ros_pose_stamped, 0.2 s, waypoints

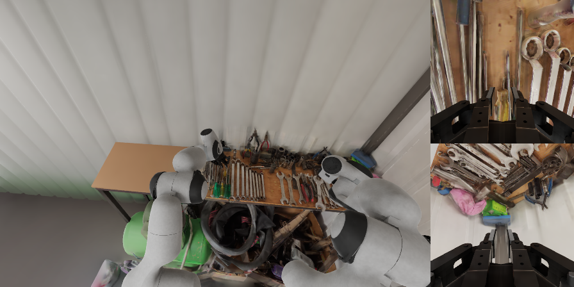R 585 -542 292, 49 -58 -65, 77 64 0, 15. L 711 69 44, -1 -34 -94, -3 -94 34, 22. Camera -63 76 1146, 66 5 -75, 8 -100 1
right_pose: {position: {x: 0.5852, y: -0.5417, z: 0.2919}, orientation: {x: 0.384, y: 0.822, z: -0.176, w: 0.381}}
right_gripper: {position: 0.0149}
left_pose: {position: {x: 0.7107, y: 0.0692, z: 0.0444}, orientation: {x: 0.985, y: -0.016, z: -0.004, w: 0.173}}
left_gripper: {position: 0.0218}

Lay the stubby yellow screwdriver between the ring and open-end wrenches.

right_pose: {position: {x: 0.5853, y: -0.5419, z: 0.2918}, orientation: {x: 0.384, y: 0.822, z: -0.177, w: 0.381}}
left_pose: {position: {x: 0.7096, y: 0.0664, z: 0.0315}, orientation: {x: 0.985, y: -0.016, z: -0.004, w: 0.173}}
left_gripper: {position: 0.0217}
